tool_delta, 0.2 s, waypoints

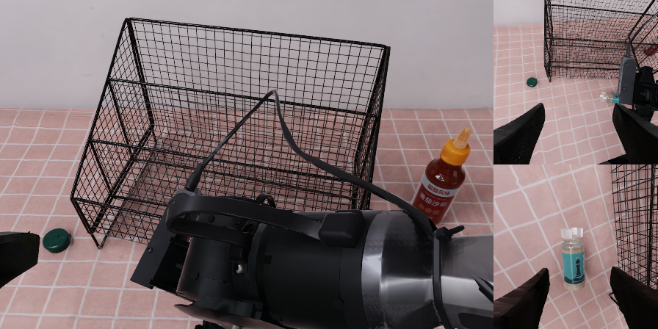R -14 416 188, 0 95 30, 37 -28 89, 65. L -191 237 154, 26 72 64, 96 -11 -27, 74. Camera 510, -1 73 69, 100 2 0

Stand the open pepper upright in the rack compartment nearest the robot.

R492492507499486497501 L500500500500500500501
